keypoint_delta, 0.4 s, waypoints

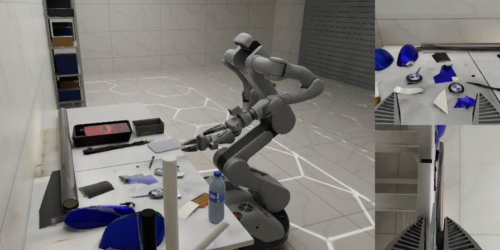R -24 824 1862, -87 -1 -49, 1 -100 0, 28. L 114 637 1556, -87 37 -33, -35 1 94, 119. Camera 831, 0 34 94, 100 0 0

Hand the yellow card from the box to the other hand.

R512500504500505501500496501
